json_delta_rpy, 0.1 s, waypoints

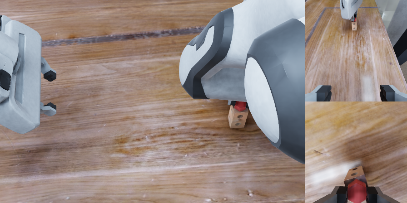R 501 -221 81, -1 1 -100, -34 -94 -1, 22. L 489 144 190, 0 -57 -82, -100 0 0, 61. Camera -19 16 893, 55 -6 -83, -11 -99 0

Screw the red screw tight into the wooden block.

{"right": {"position": {"x": -0.7, "y": 0.3, "z": -3.1}, "rotation": {"roll": 0.1, "pitch": -0.6, "yaw": 0.5}, "grip": 0.19}, "left": {"position": {"x": 0.7, "y": -0.5, "z": -0.6}, "rotation": {"roll": -0.3, "pitch": 0.3, "yaw": -0.2}, "grip": 0.77}}
